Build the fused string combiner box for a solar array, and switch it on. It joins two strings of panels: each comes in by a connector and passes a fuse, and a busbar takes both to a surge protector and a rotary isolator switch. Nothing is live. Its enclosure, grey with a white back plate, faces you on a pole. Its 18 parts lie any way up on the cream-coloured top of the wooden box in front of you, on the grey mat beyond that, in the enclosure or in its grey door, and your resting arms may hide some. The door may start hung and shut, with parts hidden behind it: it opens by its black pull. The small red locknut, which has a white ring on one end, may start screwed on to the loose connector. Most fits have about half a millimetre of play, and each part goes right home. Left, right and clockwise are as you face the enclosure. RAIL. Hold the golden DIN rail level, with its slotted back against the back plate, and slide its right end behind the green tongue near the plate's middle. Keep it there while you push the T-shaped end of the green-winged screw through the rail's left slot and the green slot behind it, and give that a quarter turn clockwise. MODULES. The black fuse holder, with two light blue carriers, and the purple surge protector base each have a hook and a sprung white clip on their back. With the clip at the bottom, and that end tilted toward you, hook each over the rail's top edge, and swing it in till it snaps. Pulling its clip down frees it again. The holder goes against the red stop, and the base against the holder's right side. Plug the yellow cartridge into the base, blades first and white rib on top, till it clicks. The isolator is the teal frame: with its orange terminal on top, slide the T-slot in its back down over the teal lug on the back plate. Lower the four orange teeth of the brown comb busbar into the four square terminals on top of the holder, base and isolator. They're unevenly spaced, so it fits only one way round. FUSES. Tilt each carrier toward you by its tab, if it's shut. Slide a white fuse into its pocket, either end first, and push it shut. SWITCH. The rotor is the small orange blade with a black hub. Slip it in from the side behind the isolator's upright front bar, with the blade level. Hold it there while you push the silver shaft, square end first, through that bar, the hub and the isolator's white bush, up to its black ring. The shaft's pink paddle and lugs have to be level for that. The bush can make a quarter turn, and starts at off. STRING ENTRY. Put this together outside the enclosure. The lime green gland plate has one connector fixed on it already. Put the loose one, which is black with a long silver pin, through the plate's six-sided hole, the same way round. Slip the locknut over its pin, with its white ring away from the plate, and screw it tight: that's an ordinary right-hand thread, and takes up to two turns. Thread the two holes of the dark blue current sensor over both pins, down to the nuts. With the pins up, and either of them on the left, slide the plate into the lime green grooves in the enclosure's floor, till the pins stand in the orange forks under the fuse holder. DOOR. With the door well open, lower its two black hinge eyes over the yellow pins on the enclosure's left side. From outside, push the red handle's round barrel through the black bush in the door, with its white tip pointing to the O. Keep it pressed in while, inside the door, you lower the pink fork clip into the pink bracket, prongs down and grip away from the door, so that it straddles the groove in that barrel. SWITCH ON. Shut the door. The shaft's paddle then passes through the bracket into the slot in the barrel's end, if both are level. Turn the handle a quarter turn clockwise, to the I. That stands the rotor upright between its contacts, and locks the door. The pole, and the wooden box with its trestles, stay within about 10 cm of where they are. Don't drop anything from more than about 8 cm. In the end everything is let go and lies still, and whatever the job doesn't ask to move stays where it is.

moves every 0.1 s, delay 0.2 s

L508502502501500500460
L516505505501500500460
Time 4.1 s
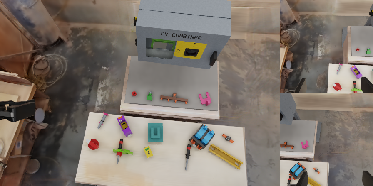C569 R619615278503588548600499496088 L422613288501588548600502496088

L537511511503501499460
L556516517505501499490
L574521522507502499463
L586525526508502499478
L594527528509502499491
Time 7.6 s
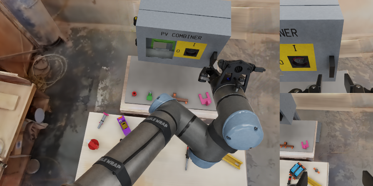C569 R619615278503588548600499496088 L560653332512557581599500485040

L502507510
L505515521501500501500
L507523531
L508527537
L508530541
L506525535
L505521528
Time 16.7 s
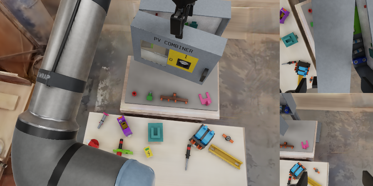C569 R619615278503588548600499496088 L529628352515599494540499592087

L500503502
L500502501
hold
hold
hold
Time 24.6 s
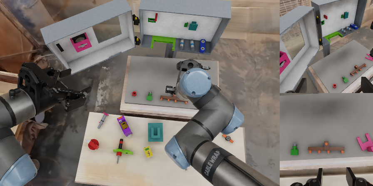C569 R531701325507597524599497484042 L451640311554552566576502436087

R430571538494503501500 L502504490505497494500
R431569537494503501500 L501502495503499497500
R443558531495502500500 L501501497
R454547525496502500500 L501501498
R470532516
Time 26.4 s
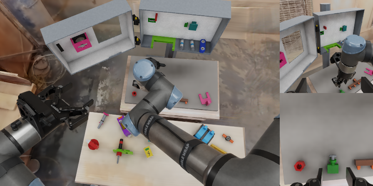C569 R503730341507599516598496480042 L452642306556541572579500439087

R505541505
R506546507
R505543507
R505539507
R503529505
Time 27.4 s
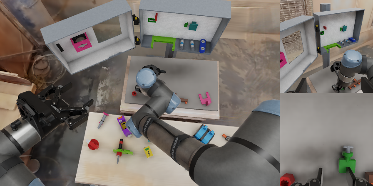C569 R504748343507598517598496480042 L452642306556541572579500439087

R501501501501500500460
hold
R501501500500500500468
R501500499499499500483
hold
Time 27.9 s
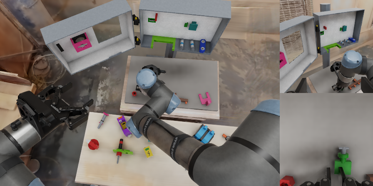C569 R504748343507598518598497480010 L452642306556541572579500439087

hold
R501494500
R501488500
R503473504500501500500
R504458508
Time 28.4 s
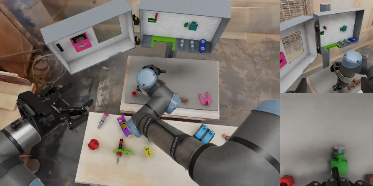C569 R505748343507598518598496481001 L452642306556541572579500439087

R507449515500503499540
R509445521500504499540
R508457518500504499540
R506469514500503499540
R503481509500502500533
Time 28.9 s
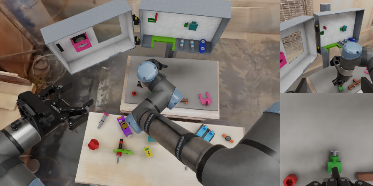C569 R506738346508598517598496479005 L452642306556541572579500439087

R501488505500501500517
R500493503
R500494502
R499496501
R499497501
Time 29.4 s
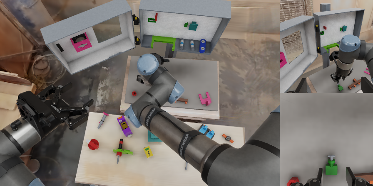C569 R507732348509598517597495477042 L452642306556541572579500439087

hold
hold
hold
hold
hold
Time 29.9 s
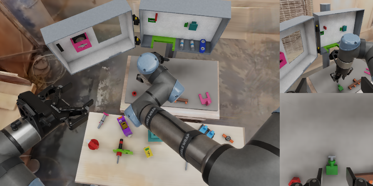C569 R507731349509598517597495477042 L452642306556541572579500439087

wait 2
R501507500
R502513501
R503525503
R504536504499499501500
R505543506
R505547507
R504543507
R504539506
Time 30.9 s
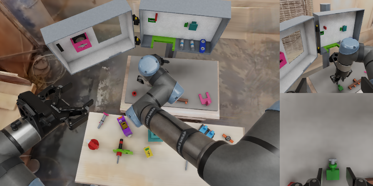C569 R508738350508598517597496478042 L452642306556541572579500439087

R503530504
R503522503
R502515502
R501509501
R501506501500500499460
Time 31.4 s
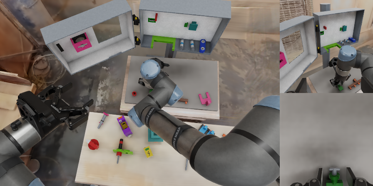C569 R508748352507598516597496478042 L452642306556541572579500439087

R501504500500500499460
R501503500500500499460
R501502500
R501501500500500500467
R501502499500500500482
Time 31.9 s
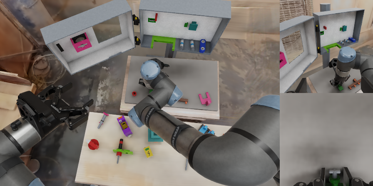C569 R508750352508598517597496478018 L452642306556541572579500439087

R501501499500500500483
R501501499500500500483
R501501499
R501501498
R501501498
R501501498
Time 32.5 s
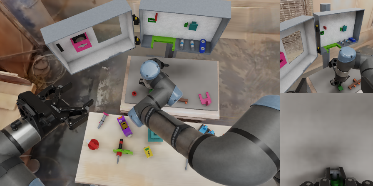C569 R508750352508598517597496478018 L452642306556541572579500439087

R501496498 L505503500498499499460
R501490498 L510506500496497498460
R501475498 L521513498492495496460
R500459499 L531520497489493493490
R500443497500502503490 L542526496486491491460
R501433493499503506490 L550531496484489489463
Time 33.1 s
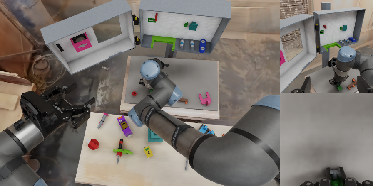C569 R509748352508598517597496478018 L454643306555542572580497440069

R505423481497508516490 L555534495483488487477
R509416471496512526490 L557535495483487485478
R511410461495516535490 L557534495484487483485
R513407454494518541490 L556533494486487481500
R514404450494519544490 L554532494488487480500
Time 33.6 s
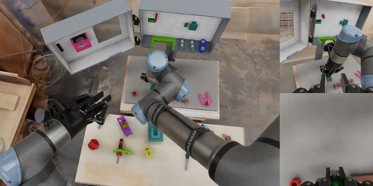C569 R510729348498599514596506473018 L469653305553548570585479451027

R515403448494520546490 L552530494490487479500
R515404448494520545490 L550529495492487478500
R515406449494519544490 L548528495493487477500
R513422457495516537490 L547527495494487476500
R511436465496512530490 L546527495495487476500
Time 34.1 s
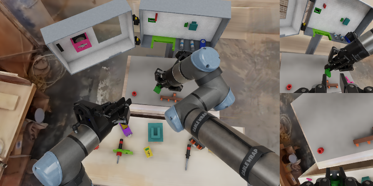C569 R514701334458590512577543453018 L485662305553545572583456467025

R507457476497508520490 L544525494496488476500
R505473485498505512490 L542524494496489477500
R503484491499503507490 L536521495497490480500
R501491495499501504490 L530517496498492483500
R501495497 L521512497498494488500
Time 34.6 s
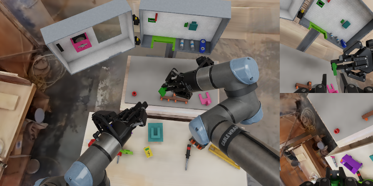C569 R517684325435575515555560442018 L499671304553535577572434481025

R500496499 L513507498499496493500
R500497499 L507504499499498496500
L504502500
L502501500
hold
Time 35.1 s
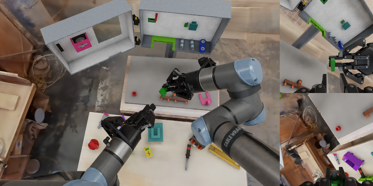C569 R517683324434574515554560441018 L504673303552531580566427485025

hold
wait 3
L503500504
L506501508501500501500
L513504516
L519507524502500502500
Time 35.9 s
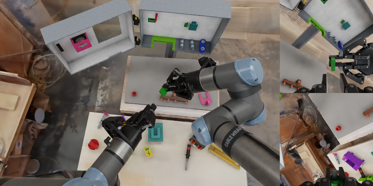C569 R517683324434574515554560441018 L505673303552531580566426485025

L523510530
L525512534
L524512533
L521511530
L516509523
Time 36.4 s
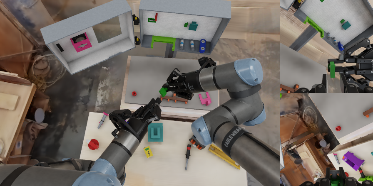C569 R517683324434574515554560441018 L510675310552530580567428484025

L512507517
L508505511
L505503506
L503502504500500500475
L501501502500500500475
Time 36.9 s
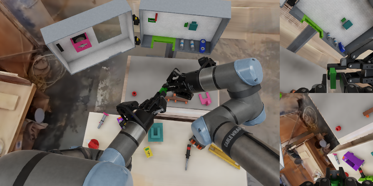C569 R517683324434574515554560441018 L514678317552530580567428484025

L500501501500500500475
hold
L500501500499500500485
L500500500500500500491
L500500500499500500491
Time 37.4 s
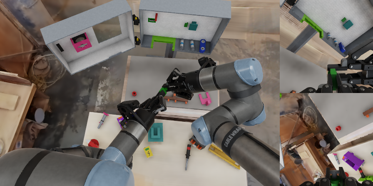C569 R517683324434574515554560441018 L515678318551530580567428484009

L500500500500500500491
R500500500500500500514
R501499500501500500514
R501499500501500500514
R501499500501500500514
R501500500500500500514
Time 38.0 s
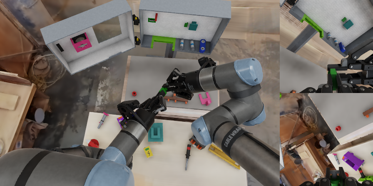C569 R517683324434574515554560441018 L515678318552530580567428484009

hold
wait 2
R504495499
R507491498
R517479496
R527469493
